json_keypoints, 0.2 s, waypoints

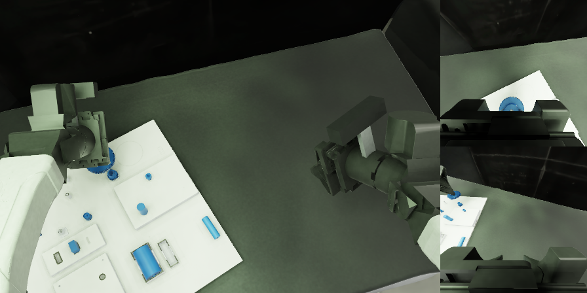R 331 -268 134, 72 27 -64, 35 -94 0, 48. L 494 150 85, 52 -10 -85, -19 -98 -1, 30. Camera 140 -7 754, 41 -12 -90, -29 -96 0
{"right": {"points": [244.9, -300.2, 210.5, 319.5, -236.1, 133.8, 343.0, -299.7, 133.5]}, "left": {"points": [431.6, 161.1, 187.0, 489.7, 125.2, 85.2, 499.3, 174.1, 85.6]}}

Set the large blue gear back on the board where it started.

{"right": {"points": [244.8, -300.2, 210.3, 319.4, -236.2, 133.6, 342.8, -299.4, 133.3]}, "left": {"points": [455.1, 124.1, 187.9, 515.4, 97.6, 87.1, 520.7, 117.0, 87.2]}}
